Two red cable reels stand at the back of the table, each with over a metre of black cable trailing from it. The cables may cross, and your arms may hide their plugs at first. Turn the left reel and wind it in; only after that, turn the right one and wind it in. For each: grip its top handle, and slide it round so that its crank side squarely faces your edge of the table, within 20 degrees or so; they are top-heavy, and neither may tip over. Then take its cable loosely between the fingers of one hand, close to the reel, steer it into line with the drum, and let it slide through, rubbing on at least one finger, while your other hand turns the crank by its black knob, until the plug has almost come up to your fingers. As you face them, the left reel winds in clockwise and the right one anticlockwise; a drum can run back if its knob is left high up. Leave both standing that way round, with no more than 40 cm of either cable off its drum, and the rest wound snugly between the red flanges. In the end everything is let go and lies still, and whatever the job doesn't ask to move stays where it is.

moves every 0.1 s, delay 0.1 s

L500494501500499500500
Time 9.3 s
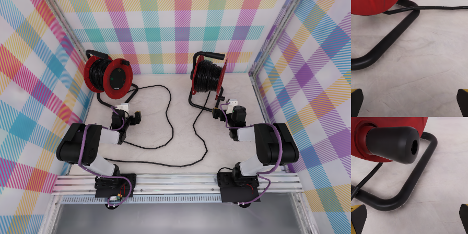C560 R569697384488546588599507510094 L429702379497550586600497505094

L499489501501497500500
L498473504502494500493
L495454508505490500493
L494434513508486500490
L492425514508483500493
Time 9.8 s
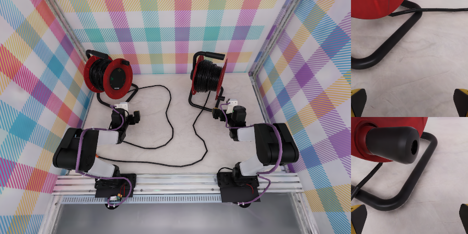C560 R569697384488546588599507510094 L429696379494550586600497508086

L490427510506480500489
L487431506503479500493
L485434505502478500486
L483434504502478501489
L480436509503478501494
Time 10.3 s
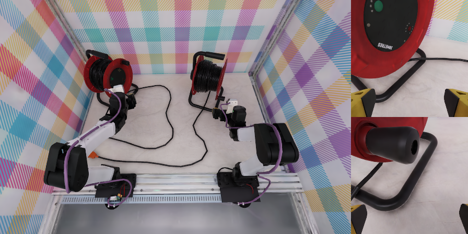C560 R569697384488546588599507510094 L428668386478541588596495526066

L478438513504478501500
L473445523504478501500
L471454531502478501500
L469461536501478501500
L464460538502477501500
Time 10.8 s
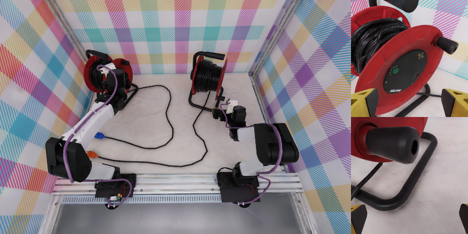C560 R569697384488546588599507510094 L423643397460535585589491546063

L463457538503477501500
L464456537503478501500
L467461532503480501500
L469467527501481501500
L475480517499485501500
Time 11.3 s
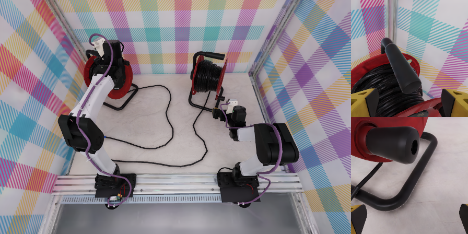C560 R569697384488546588599507510094 L412625416442529576576486563063

L480489510498487501500
L485500500496491501500
L488503497496493501500
L489503496497494501500
L490501497499494501500
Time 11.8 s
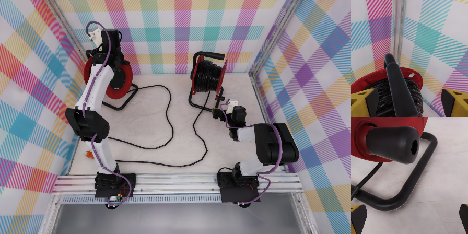C560 R569697384488546588599507510094 L409620421436529571571486569063

L491500498500495501500
L491500499500495501500
L492500499500496501500
L495500499500497501500
L498500499
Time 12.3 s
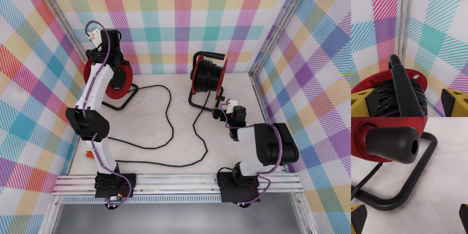C560 R569697384488546588599507510094 L406621420433529569568487572063

hold
hold
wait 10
L498504504
L495508508499501499500
L491516514498501498500
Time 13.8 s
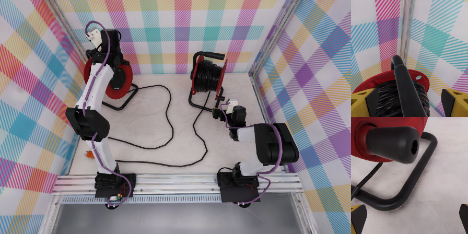C560 R569697384488546588599507510094 L406621420432529567567488573063

L488521517497501497500
L488521516498502496500
L493519513497503495500
L498516509497504494500
L501514507497504494500
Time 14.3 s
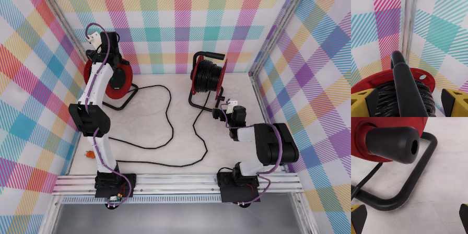C560 R569697384488546588599507510094 L401628425432533565566489574063

L501515505497504495500
L501516504497503495500
L500513504497503496500
L500515503496502496500
L500515503496502495500
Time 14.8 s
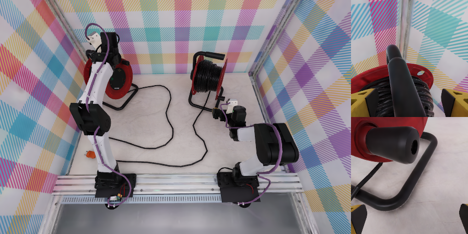C560 R569697384488546588599507510094 L401631426434537566567488574063

L500514503496502495500
L500512502497502496500
L500509501498502497500
L500507501498502497500
L500507501498502497500
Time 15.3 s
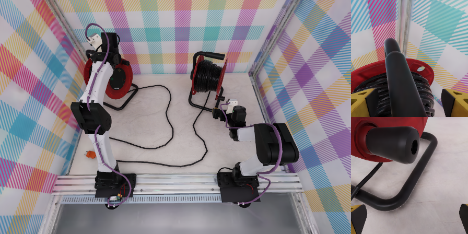C560 R569697384488546588599507510094 L401634427435540565567488574063

L500507501499502498500
L500506501499502498500
L500506501
L500505500
L501504500
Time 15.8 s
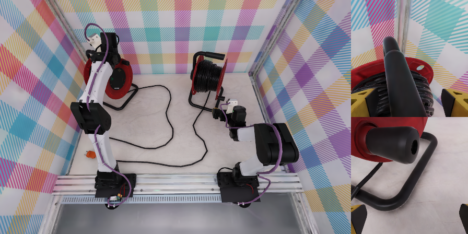C560 R569697384488546588599507510094 L401634427437541566567487573063

L501504499
L500502499
hold
L500497499
L500496499
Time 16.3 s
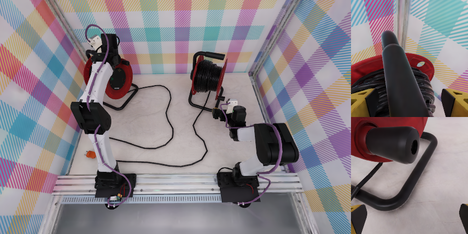C560 R569697384488546588599507510094 L401636427437543565568488573063

L500496499
L500496499
L500496499
L500496499
L500496499
L499495499
L500495499
L499495500
L499495500
L500494500
L500495500
L500495500
L500495500501500500460
L500495500501500500460
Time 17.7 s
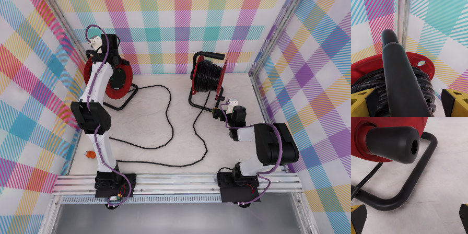C560 R569697384488546588599507510094 L401637427437543565568488573053

L500495499501500500469
L503495502501502500483
L503495501501501501486
L502495501501501501486
L501495501501501501486
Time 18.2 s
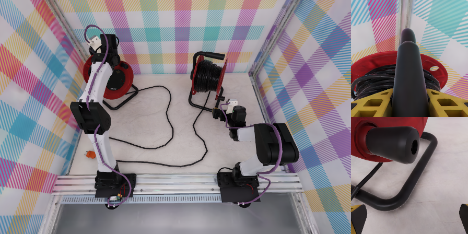C560 R569697384488546588599507510094 L400637427437543564566488574027

L505494500501503501490
L509493499501505500490
L518492496502511500490
L527491494502517500490
L538489491503523500490
L546488491503526500490
L553486492504529499490
L557485493505531499490
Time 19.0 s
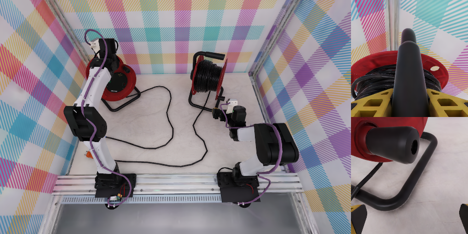C560 R569697384488546588599507510094 L406637423448544573577488562027

L559484493505533499490
L559484493506534498490
L559484492506534498490
L559484491507533497490
L549484495507526497490
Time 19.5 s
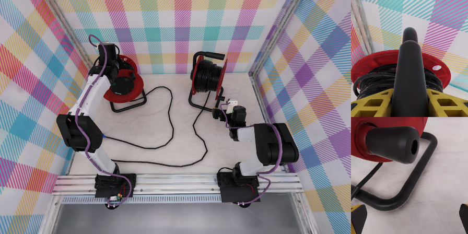C560 R569697384488546588599507510094 L419637418471545585592490537027

L547483495507525496490
L545483495507524496490
L543483493507524496490
L538483494507520495490
L537483495507519495490
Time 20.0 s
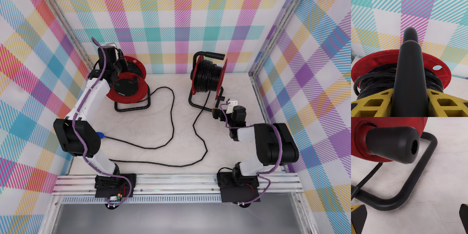C560 R569697384488546588599507510094 L428637416489546588598490517026

L535483495507518495490
L535483494507517495490
L535483494507517495490
L534483494507517495490
L534483494507517495490
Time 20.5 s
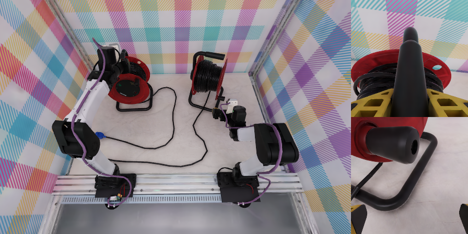C560 R569697384488546588599507510094 L432637415498546589599490508026

L535483494507517495490
L532483494507515494490
L529483495507513494490
L527483496506511494490
L525483497506510494490
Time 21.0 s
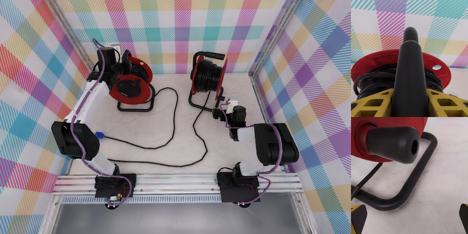C560 R569697384488546588599507510094 L435637414504546589599490501026

L524483497506510494490
L524483497506509494490
L520484498506508495490
L515484499506506495490
L508484501506503495490
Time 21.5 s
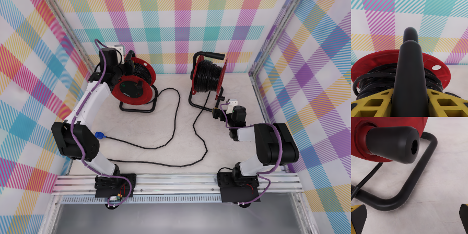C560 R569697384488546588599507510094 L440637413510545589599489494026

L501484502505500496490
L496484503505498497490
L495485503505497497490
L495485503505498497490
R494500497500500500494 L497492502502499499520
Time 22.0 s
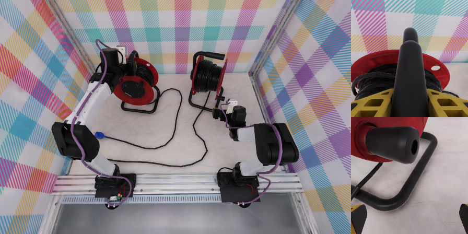C560 R569697384488546588599507510094 L442637412514545588599487490026

R489500493499501500494 L500499500500500500520
R476500487498502500483 L499503499498500503514
R468499482498503500486 L494531499489498508500
R474497484499505500493 L491556503482496511500
R491497490499507500487 L488571505477495512500
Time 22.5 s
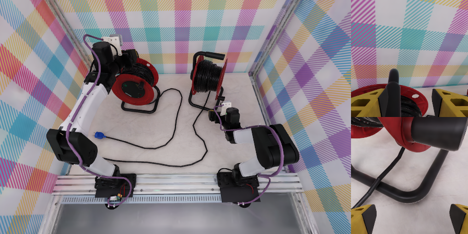C560 R559697381484548586599507515075 L445618412522523595596480482045

R505499495499508500487 L487574504476495512500
R509499497499507500494 L487574504476494512500
R506497497500505500500 L487574504476494512500
R504496497501503500500 L488572503476495511500
R488495495500504500500 L488565501478495510500
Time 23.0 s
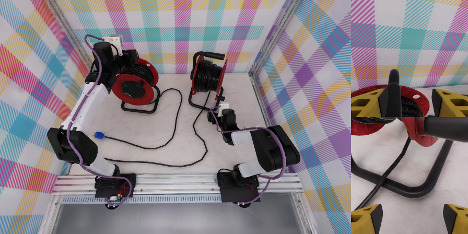C560 R558698379488549586599507510062 L445621413521525594597482483045

R472497493498504500500 L489550496482496507500
R461498491497505499500 L491532492487496505500
R476497497498506499500 L493525491489497503500
R479494504499509500493 L493519490490497502500
R476496506498510499493 L492512488492498502500
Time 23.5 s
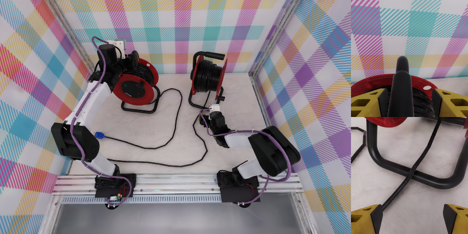C560 R545697375488551585599506510061 L444628415517532593598486486045

R465498506497509499500 L492506487494497501500
R473502504496508498500 L493505487494498501500
R477505505495510498493 L492498481496498501500
R476506507494510497493 L492491474498497501500
R466506509494509497500 L492484468499497500500
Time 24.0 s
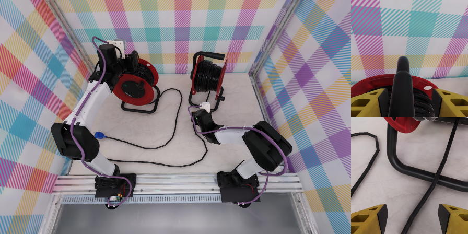C560 R532695376493553585600507504051 L444627415517532593598487487045

R477506506495508497500 L492485470
R480508510494509496500 L495489465498498501507
R481510515492510495500 L499498460497498502507
R471510521492510495500 L502502454496498502500
R481510513494507496500 L501502463496498502500
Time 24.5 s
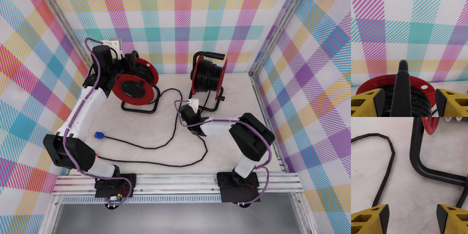C560 R519694380498556583600506497049 L443620408516527595598487488051

R486512514493507495500 L501506464496498503506
R488514519491508494500 L503517464495497503506
R479513530491509494500 L507526460494498504500
R488513520493507494500 L503518469496498503500
R497516520492507493500 L500519472498497503500
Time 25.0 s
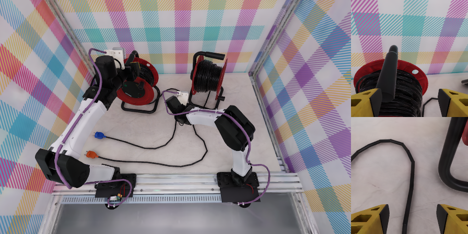C560 R505694391504561579599507490049 L448623395516527595598490486057

R502518525491507492500 L499524472499496504500
R497516536492507493500 L503534468499497504500
R504518541493506494500 L504536469499497504500
R512521541492505494500 L501534471501496504500
R513523541492504494500 L501533473502496504500
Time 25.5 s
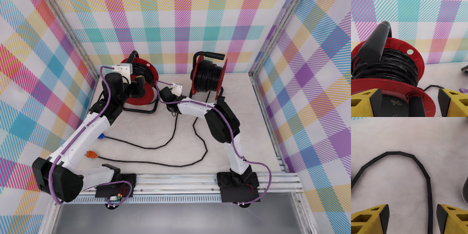C560 R500694404510564576598505483049 L452634386515528595599494486057

R510522528492502494500 L497521480501496503500
R509525526493500494500 L496518482501496503500
R509528528492498494500 L497519481502496503500
R508528532493498495500 L498524478501497503500
R512533531493499495500 L497523481499497503500
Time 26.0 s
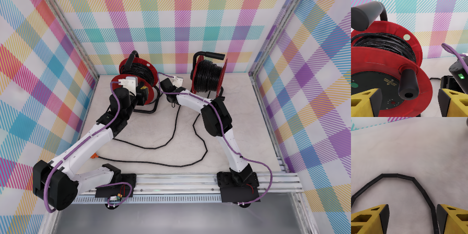C560 R501696418513565575598504479049 L455645379514525596599498486057

R514536524493498495500 L495515486500496502500
R510535517494498495500 L494510489500496502500
R507535510494497495500 L493507490499497502500
R504533508495498496500 L492506492498497502500
R504529507496498497500 L492505492498498502500
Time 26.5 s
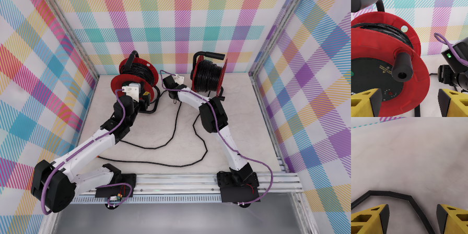C560 R504703426515567573598501479049 L457649376513524596599499487057

R504527507497498498500 L493507492497498502500
R504525506497498498500 L493508492497498502500
R504523506 L493509492496498502500
R504525506 L494509493496499502500
R504527505 L496510495496499502500
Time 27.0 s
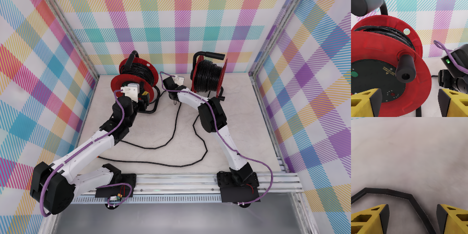C560 R504706426515567572598500480049 L456647376511522597599499489057

R505527505 L498512496495499502500
R505527505 L499512498495500502500
R505526504 L500508499497500501500
R506527503497500498500 L500504500
R506527503497500498500
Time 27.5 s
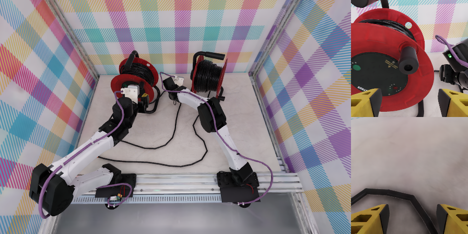C560 R503707427514567573598501480049 L455650374510525596599501489057

R506526503497499498500
R506525503497499498500
R506525503497500498500
R506523501497500498500
R504515500
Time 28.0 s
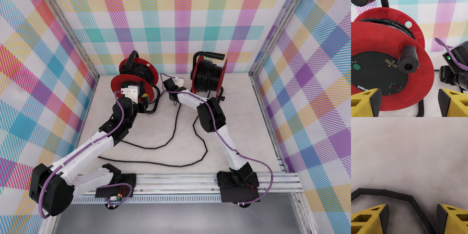C560 R504711427515568572598500480049 L455650374510526596599501489057

R501505500
R501505499
R501505498
R501505498
R501505498
R501505498
R501505498
R501505498
R501505498
R501504498
R501504498
R501504498
R501504498
R501504498
R501504498
R501504498
R501504498
R501504498499500499460
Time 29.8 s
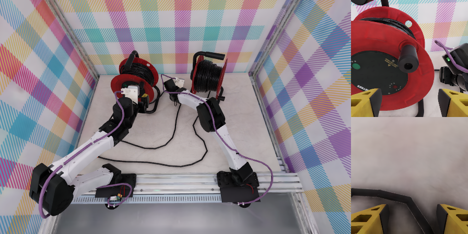C560 R505712428515568572598500480049 L455650374510526596599501489057

R501504498499500499460
R502504498498500499479
R502504497
R502504497
R502504497
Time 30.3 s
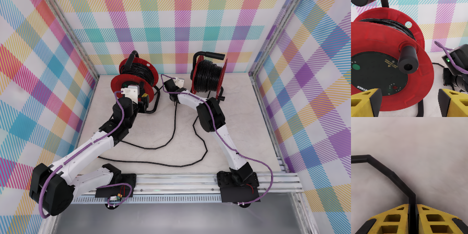C560 R504712428515567573598500480007 L455650374510525596599500489057

R502504497
R501496494
R500488491
R498484477499496499500
R495480464499492499500
R495479464499492499500
R488479463500489500500
R482478460502486501500
R482478460502486502500
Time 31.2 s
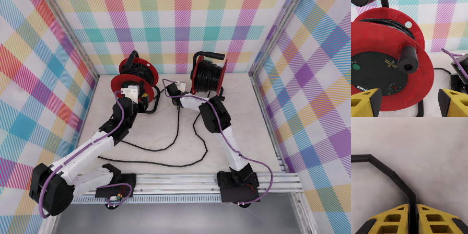C560 R508712419513568572599497485007 L455650374510525596599500489057

R482477459503482502500
R484477459504478503500
R488477458504473504500
R487477458503470504500
R487477460504469505500
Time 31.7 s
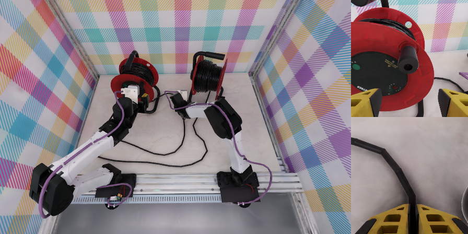C560 R509712402499568573600496506007 L455650374510525596599500489057

R488477461504468505500
R493478461504468505500 L500500503
R495478464504469505500 L500499506
R496479475504477504500 L500499506
R496479479504480504500 L500496506
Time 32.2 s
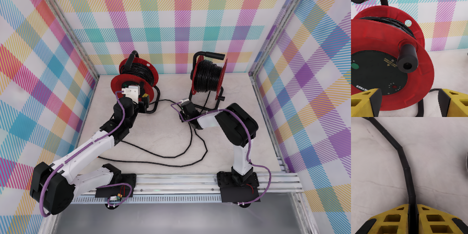C560 R511712386473569567592498539007 L455651375510527596599501489057

R496480481504482504500 L499491506
R498481479503483503500 L499490507
R498481481503485503500 L500489507
R497481485503488503500 L501488507
R497481487503489503500 L501486505
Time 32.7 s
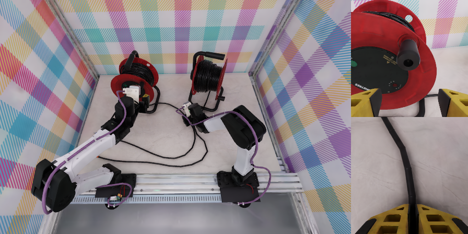C560 R513712380460569561583499555007 L455653376510528595599501490057

R498481488503491503500 L500484505503500499500
R499482488503491503500 L500484504503499499500
R499482488503492503500 L500484504503500499500
R499482489503492502500 L499486504503500499500
R498482492503494502500 L499491502
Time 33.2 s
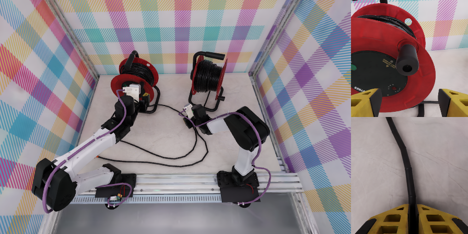C560 R514712377455568557578500562007 L455652377510527596599501489057

R498482494503496502500 L500496501
R498482495503497502500 L501498500
R498482496503498502500
R497482496503498503500
R497482496502498503500
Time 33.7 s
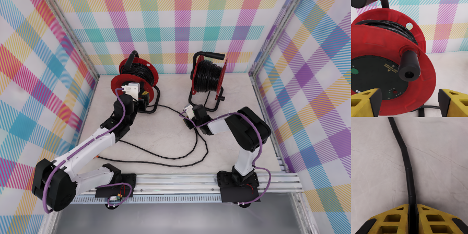C560 R514712375453568556576500565007 L455650377510526596599500490057

R497482498503499503500
R496482502503499503500
R495483506505500503500
R494484508505500503500
R494486508505500503500
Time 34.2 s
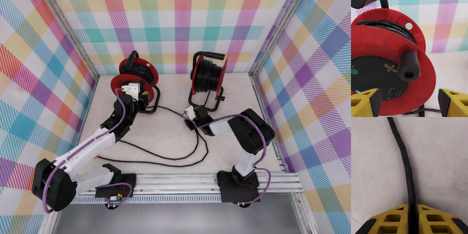C560 R515711372452570554575501566007 L455650377510526596599501490057

R495488508504500502500
R495490508504500502500
R496491507504500502500
R496491507504500502500
R496492507503500502500
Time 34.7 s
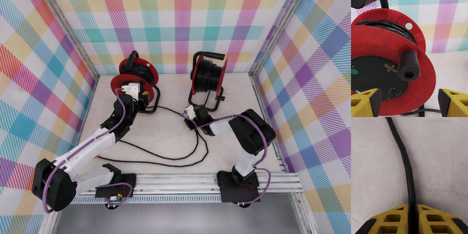C560 R515710373452569554575501566007 L455650377510526596599501490057

R497493506503500502500
R498495505
R499498502
hold
hold
